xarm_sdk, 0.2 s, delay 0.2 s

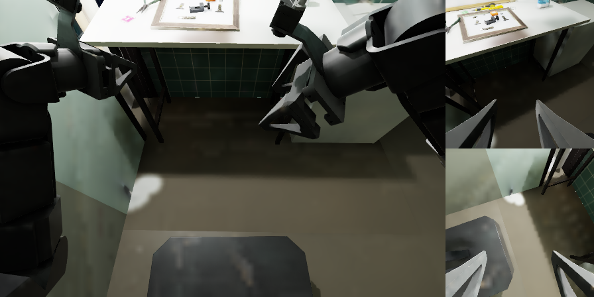R 427 -56 160, 22 59 -78, 94 -35 -1, 80. L 540 213 146, 77 -41 -50, -47 -88 -1, 45. Base. Camera 216 25 393, 49 0 -87, -1 -100 0
right.set_servo_cartesian([426.7, -56.2, 159.5, -179.4, -38.6, 68.9])
right.set_gripper_position(678)
left.set_servo_cartesian([539.7, 212.6, 145.8, -179.4, -60.2, -28.9])
left.set_gripper_position(378)
base.move(0.0, 0.0, 0.0)

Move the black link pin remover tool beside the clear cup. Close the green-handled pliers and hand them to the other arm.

right.set_gripper_position(677)
left.set_servo_cartesian([539.8, 212.8, 145.7, -179.4, -60.2, -28.9])
left.set_gripper_position(381)
base.move(19.1, -6.3, 0.5)
